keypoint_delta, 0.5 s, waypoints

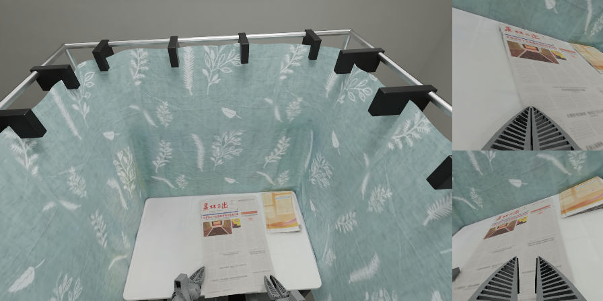R 171 1197 335, -37 39 84, 90 39 21, 26. L -148 1274 402, 37 50 78, 91 -35 -21, 0. Camera 1291, -2 71 70, 100 2 0

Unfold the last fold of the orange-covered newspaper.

R495515529526518504493519484 L499502499501502498501502498
